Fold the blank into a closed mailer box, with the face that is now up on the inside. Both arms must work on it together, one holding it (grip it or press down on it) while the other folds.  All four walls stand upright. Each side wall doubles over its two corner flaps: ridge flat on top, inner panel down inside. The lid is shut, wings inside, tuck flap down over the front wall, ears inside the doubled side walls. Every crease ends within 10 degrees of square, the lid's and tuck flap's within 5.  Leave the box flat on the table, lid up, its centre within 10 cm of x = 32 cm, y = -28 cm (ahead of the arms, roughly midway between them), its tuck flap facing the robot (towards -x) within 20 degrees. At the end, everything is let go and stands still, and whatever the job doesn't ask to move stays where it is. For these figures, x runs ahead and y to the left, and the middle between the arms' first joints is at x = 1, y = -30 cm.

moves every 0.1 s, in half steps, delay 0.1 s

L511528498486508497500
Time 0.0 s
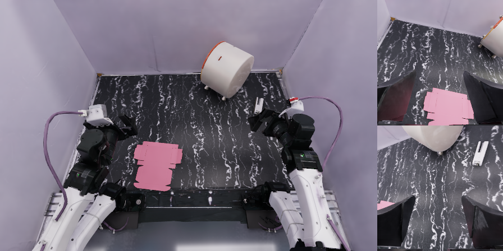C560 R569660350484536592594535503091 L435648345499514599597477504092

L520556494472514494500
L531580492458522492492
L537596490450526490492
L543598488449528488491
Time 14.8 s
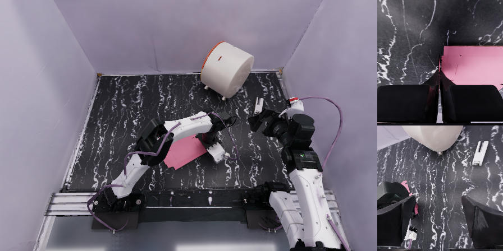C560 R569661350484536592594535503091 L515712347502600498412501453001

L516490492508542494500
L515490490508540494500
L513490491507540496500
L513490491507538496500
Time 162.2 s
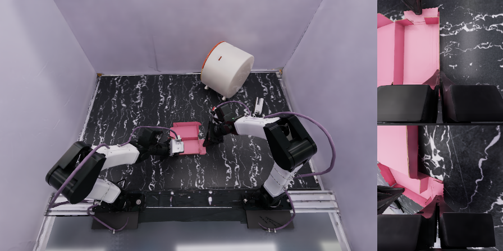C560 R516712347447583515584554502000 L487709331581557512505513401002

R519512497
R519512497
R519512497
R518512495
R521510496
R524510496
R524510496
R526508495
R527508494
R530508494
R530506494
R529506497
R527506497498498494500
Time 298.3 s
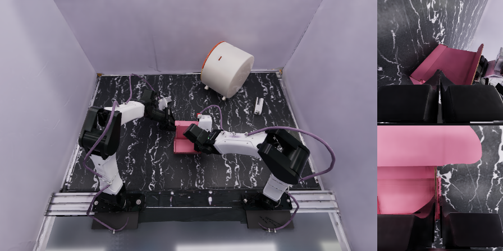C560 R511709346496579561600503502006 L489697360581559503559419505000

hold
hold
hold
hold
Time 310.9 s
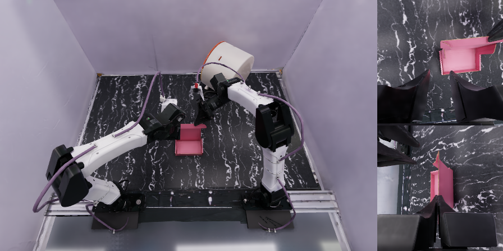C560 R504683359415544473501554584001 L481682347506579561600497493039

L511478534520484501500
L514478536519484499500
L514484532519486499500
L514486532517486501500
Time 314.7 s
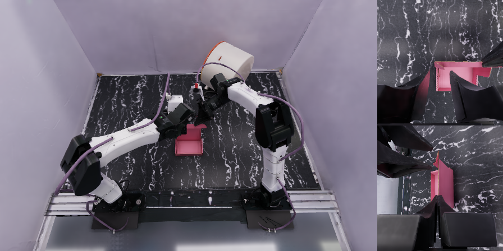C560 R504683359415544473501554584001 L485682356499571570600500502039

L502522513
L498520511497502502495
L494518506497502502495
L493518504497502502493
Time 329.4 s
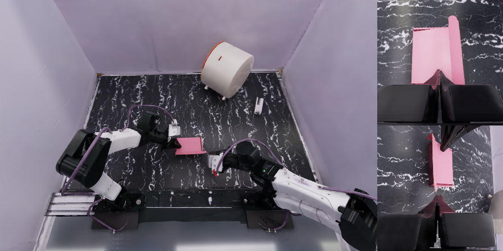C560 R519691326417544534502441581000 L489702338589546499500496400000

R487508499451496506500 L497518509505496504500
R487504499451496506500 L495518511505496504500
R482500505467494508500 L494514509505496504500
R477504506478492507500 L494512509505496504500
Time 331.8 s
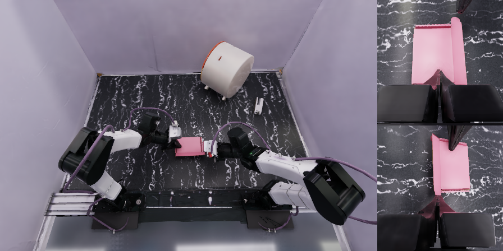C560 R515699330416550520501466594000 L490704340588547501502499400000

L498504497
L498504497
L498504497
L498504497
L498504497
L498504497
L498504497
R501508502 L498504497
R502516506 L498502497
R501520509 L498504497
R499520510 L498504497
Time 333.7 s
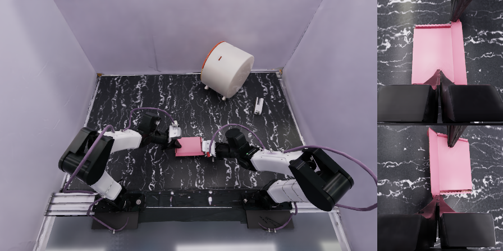C560 R514705332416550520502465594000 L490704340588547501502499400000

R503522486 L498502497
R503522483 L498504497
R504522485 L498504497
R506522484 L498504497
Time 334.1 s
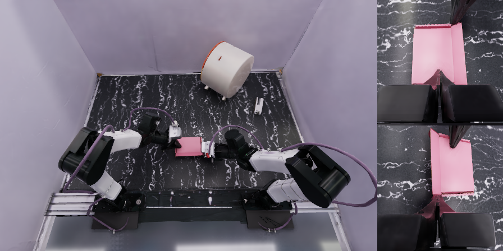C560 R513706332415549520502465594000 L490704340588547501502499400000

R506520487 L498502497
R506520487 L499502496
R507518486 L498504497
R507518486 L498504497
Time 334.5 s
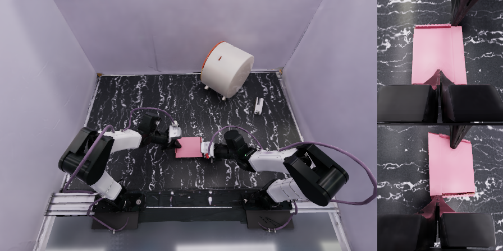C560 R513706332415549520502465594000 L490704340588547501502499400000

R507516486 L498502497
R508516487 L498504497
R509516489 L498504497
R507510493 L498502497
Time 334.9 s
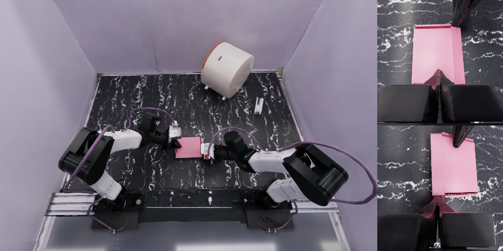C560 R514708330416550520502466594000 L490704340588547501502499400000

R503504498 L498504497
L498504497
L498504497
L498504497
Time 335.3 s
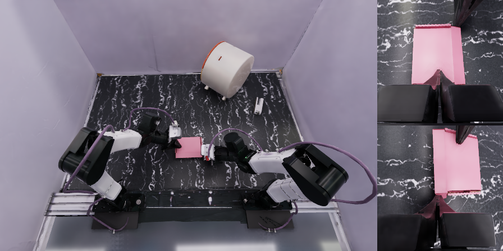C560 R514708330416551520502466594000 L490704340588547501502499400000

R498498501 L498502497
R496498501 L499504496
R493496500 L499504496
R491496501 L498504497
R492494503 L498502497
R494494506 L498504497
R494494506 L498504497
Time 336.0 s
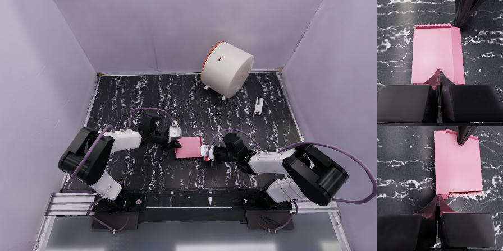C560 R513708329416551520502466594000 L490704340588547501502499400000

R494494506 L498504497
R494494506 L498504497
R494494506 L498504497
R494494506 L498502497
R494494506 L498504497
R496496505 L498504497
R497496502 L498504497
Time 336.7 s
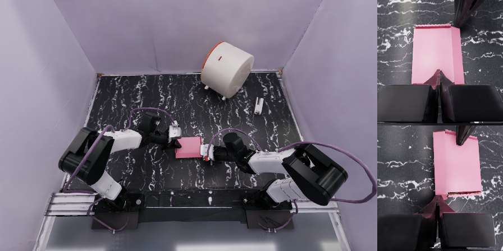C560 R513708330416551520502466594000 L490704340588547501502499400000

R497496502 L498504497
R497496502 L498504497
R497496502 L498502497
R497496502 L498502497
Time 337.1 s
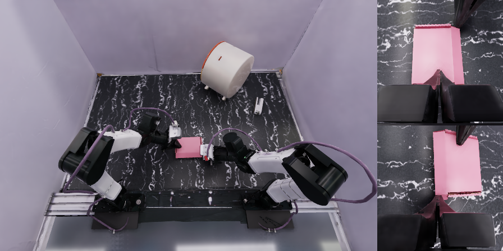C560 R513708330416551520502466594000 L490704340588547501502499400000

R497496502 L499504496
R497496502 L499504496
R498496504 L498504497
R497496502 L498502497
R497496502 L498502497
R497496502 L498504497
R498496501 L498502497
R498496501 L498504497
R498496501 L498504497
R498496501 L498504497
R498496501 L498504497
R504496502 L498502497
R508496502 L498504497
R514494500 L498504497
R519494499 L498504497
R522494497 L498502497
R526500492 L498504497
R523508477503498498500 L499502496
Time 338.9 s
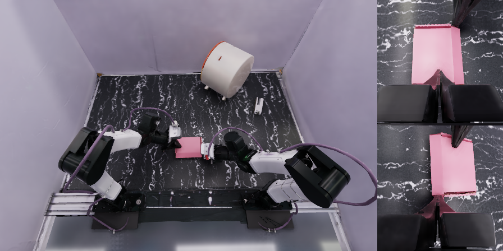C560 R513705331415548522503463593000 L489704340588547501502499400000

R521512462508498494500 L499502496
R522516450513500491500 L498504497
R524522446515502490500 L498502497
R514530464518506488500 L498504497
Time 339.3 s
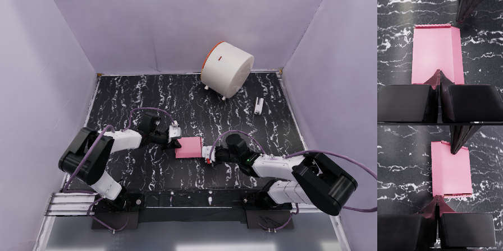C560 R512702327414545523501456590000 L489704340588547501502499400000

R504540481520510487500 L498504497
R494544492522510486500 L498504497
R495546496523512487500 L498502497
R493542507518512491500 L498502497
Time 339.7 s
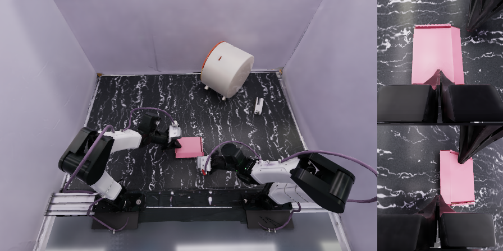C560 R507705323415545527499446584000 L489704340588547501502499400000

R493536514512512492500 L498504497
R499530517507512493500 L498502497
R503514522505510497500 L498502497
R507504524504508499500 L498502497
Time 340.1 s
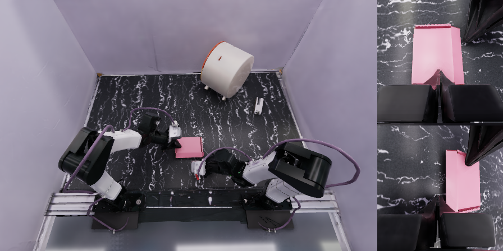C560 R504709324417545531500443582000 L489704340588547501502499400000

R511508524502506496500 L498504497
R518514524500504493500 L499504496
R521512517500504493500 L498502497
R522512507497502492500 L498504497
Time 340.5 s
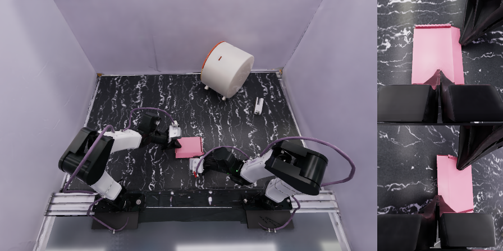C560 R502707328416542534503440580000 L489704340588547501502499400000

R521512496496500491500 L498502497
R521508496494500492500 L498504497
R522504493494500492500 L498504497
R523504494494502492500 L498502497
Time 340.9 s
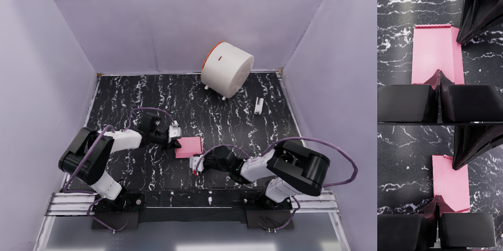C560 R502705328416541534503440580000 L489704340588547501502499400000

R523512492495502489500 L498504497
R524520493495502489500 L499504496
R524524496494502487500 L498502497
R525524498495502489500 L499502496
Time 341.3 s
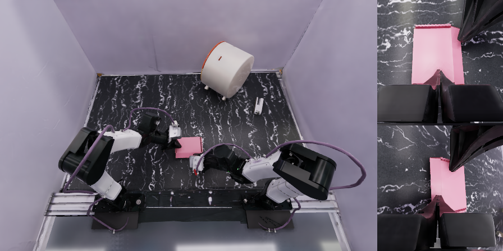C560 R502704328416541534503440580000 L489704340588547501502499400000

R525524498495502489500 L498504497
R524522496495502489500 L498502497
R521520496494502492500 L498502497
R518516495496502493500 L498504497
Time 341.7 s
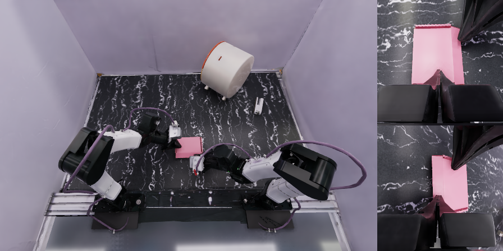C560 R503705328417544534501441581000 L489704340588547501502499400000

R514514496 L498504497
R511512495 L498502497
R508510494 L498504497
R507508496 L498502497
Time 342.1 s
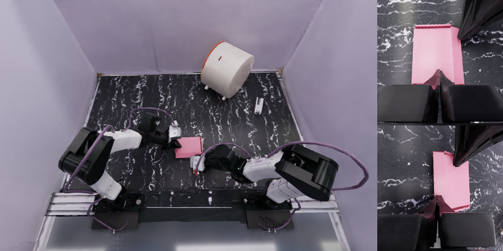C560 R505706327418546534501442581000 L489704340588547501502499400000

R503504498 L498504497
L498504497
L499504496
R497496502 L498504497
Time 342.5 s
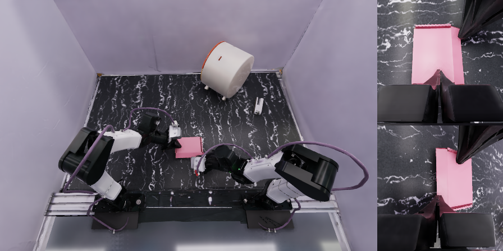C560 R505707327418547534501442582000 L489704340588547501502499400000

R498496501 L498502497
R498496501 L498504497
R497496502 L498504497
R497496502 L498502497
R497496502 L498504497
R498496501 L499504496
R498496501 L499504496
R498496501 L498504497
R498496501 L498504497
R498496494 L498502497
R498496487 L498502497
R499496481 L498504497
R502498477 L498504497
R498506479506508491500 L498502497
R497514488512516485500 L498504497
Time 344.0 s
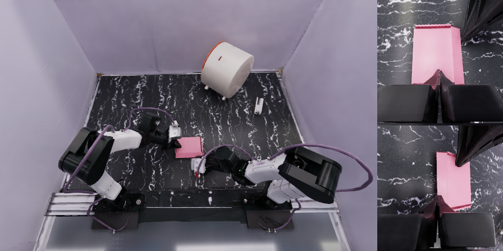C560 R504705325417544534500440580000 L489704340588547501502499400000

R498524494516522477500 L498504497
R503526505518528473500 L498504497
R502526513522532471500 L498504497
R499520517524534472500 L498504497
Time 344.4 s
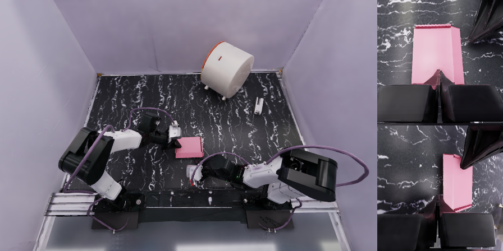C560 R503707322424549542499433574000 L489704340588547501502499400000

R499518517524534472500 L499504496
R505518518524536472500 L498504497
R506518520519530478500 L498502497
R509518521512524485500 L498502497
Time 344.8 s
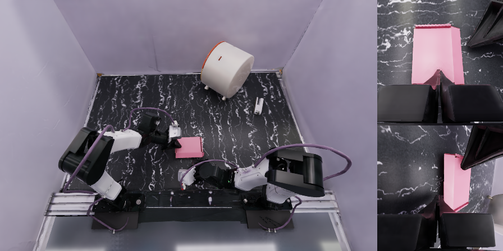C560 R500709323434551556498425566000 L489704340588547501502499400000

R512518521505516489500 L498504497
R508516516503512493500 L498504497
R503512519502510496500 L498502497
R500508522502508499500 L498502497
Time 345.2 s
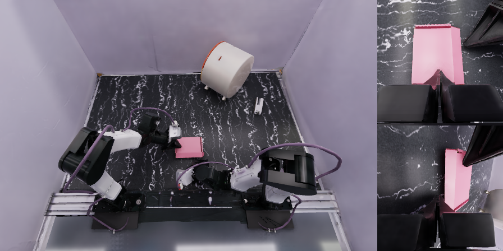C560 R502711324438553559497424565000 L489704340588547501502499400000

R496502527503508501500 L498504497
R493498529503506501500 L498504497
R489498527 L499504496
R488500525 L499502496
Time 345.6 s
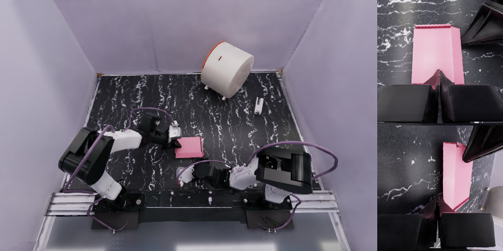C560 R503712327440553561499424565000 L489704340588547501502499400000

R489498519 L498504497
R487496516 L498504497
R486490512 L498504497
R486488512 L499504496
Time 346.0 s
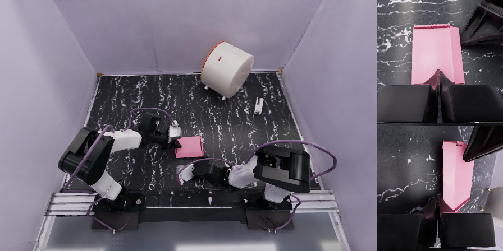C560 R503713328441554560498424565000 L489704340588547501502500400000

R486484512 L499504496
R486480512 L499504496
R488478511 L498504497
R488474511 L498504497
R488472511 L498504497
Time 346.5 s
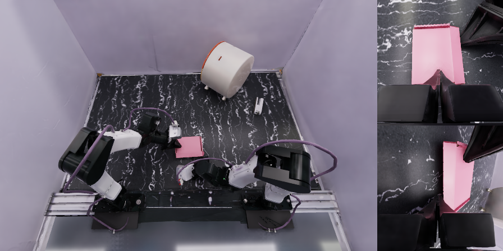C560 R503712328441554560498425566000 L489704340588547502502500400000

R488472511 L498504494
R489476509 L498502494
R493484507 L498502494
R497492507 L498502494
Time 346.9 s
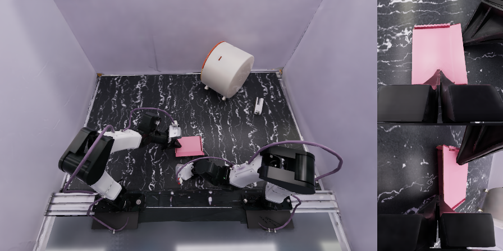C560 R502709329439552560499424565000 L489704340588547502502500400000

R497494507 L498502494
R497492507 L499502496
R497492507 L499502496
R497494507
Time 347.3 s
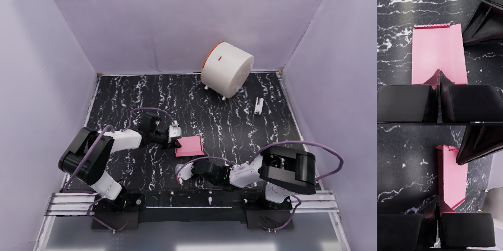C560 R502709329440552560498424565000 L489704340588547502502500400000

R499494506
R502498503
hold
hold
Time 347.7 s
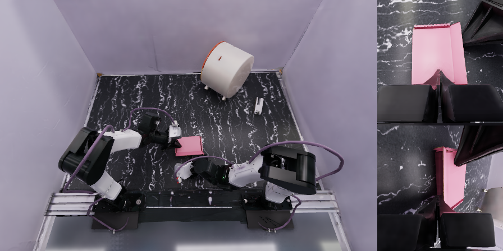C560 R501709329441552561499424564000 L489704340588547502502500400000

hold
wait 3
R498500487499496503500
R499500474
R502492474499494506500
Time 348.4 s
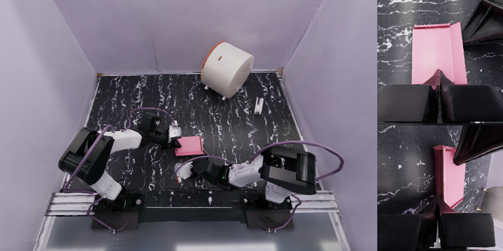C560 R501708329441552562499423564000 L489704340588547502502500400000

R505490475497494509500
R531496477487488513500
R552504477478482517500
R564514474471474522500
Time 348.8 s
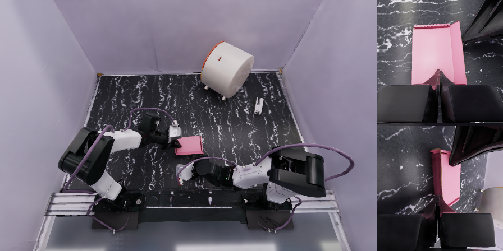C560 R504705327436549558501424565000 L489704340588547502502500400000

R562516478468472524500
R545520477469468523500
R532520479471464522500
R519520478474462519500
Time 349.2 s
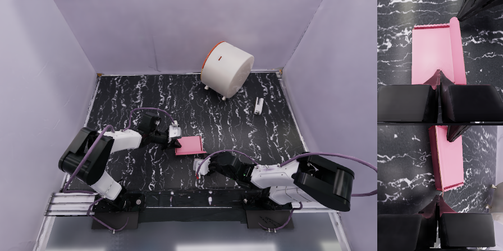C560 R516705330428548550507433574000 L489704340588547502502500400000

R511522473476460518500
R498522475483464514500
R488522479488470511500
R486522478492476506500
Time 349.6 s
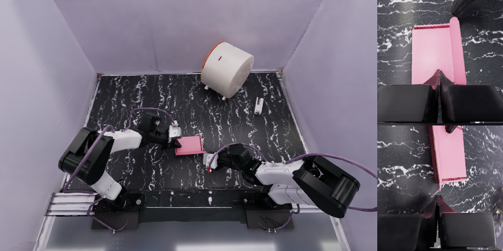C560 R520707332422547540505440580000 L489704340588547502502500400000

R483516482494480506500
R483508492497484507500
R485506496499486506500
R482506495498488504500
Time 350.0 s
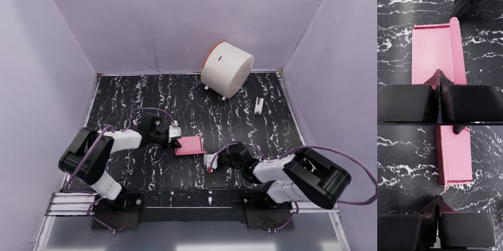C560 R519710331420548536501442581000 L489704340588547502502500400000

R477498494499488506500
R474496493499490506500
R473498492499490506500
R474500491498490504500
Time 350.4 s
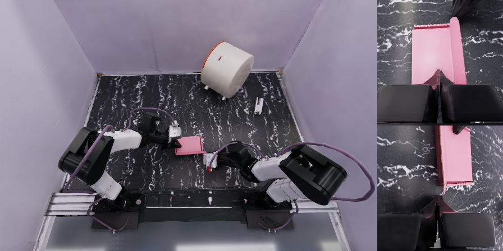C560 R518709332419547535501441581000 L489704340588547502502500400000

R474502491498492504500
R479500490498492504500
R484502491498494504500
R487502492497494502500
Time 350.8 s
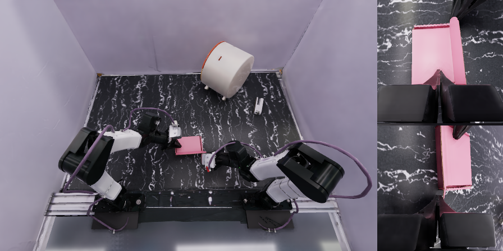C560 R516709332418547534500441581000 L489704340588547502502500400000

R487502492497496502500
R487504492497496502500
R490504492497496502500
R496504493
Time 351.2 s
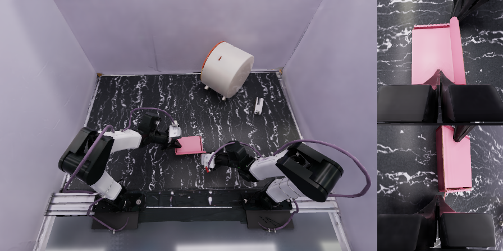C560 R515710331418547533499441581000 L489704340588547502502500400000

R495498496
R497498495
R497500495
R499500496
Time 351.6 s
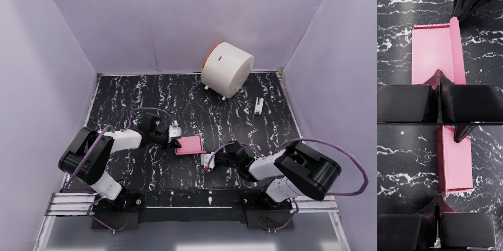C560 R515709332418546533500441581000 L489704340588547502502500400000

R499502496
R501502497
hold
hold
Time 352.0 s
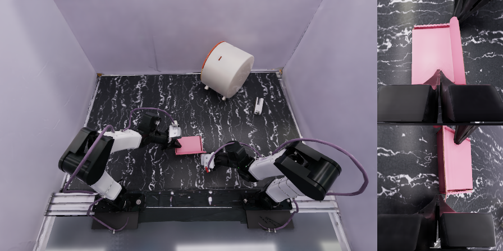C560 R515709331417546532500442581000 L489704340588547502502500400000

hold
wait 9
R516502499
R529500500
R540498499
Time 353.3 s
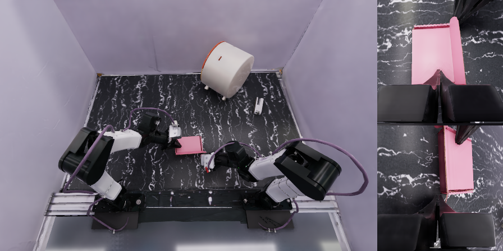C560 R515709331417546532500442582000 L489704340588547502502500400000

R549498494
R544496494
R538492499498494497500
R523490502498494497500
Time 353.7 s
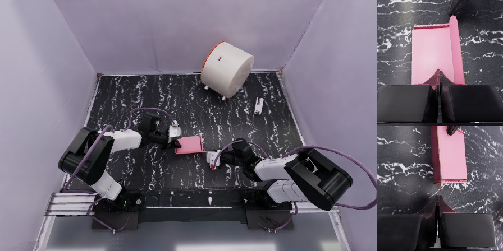C560 R522706334417544535502441581000 L489704340588547502502500400000

R508490502495494496500
R494484506498494497500
R492478510
R486484507
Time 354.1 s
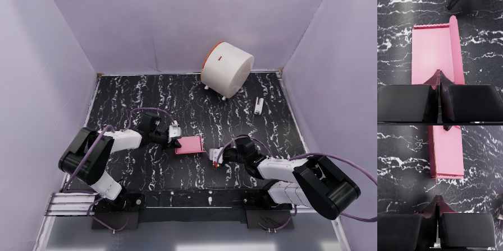C560 R522704335417546533501442582000 L489704340588547502502500400000

R479492502
R474496501
R471500500
R477504501
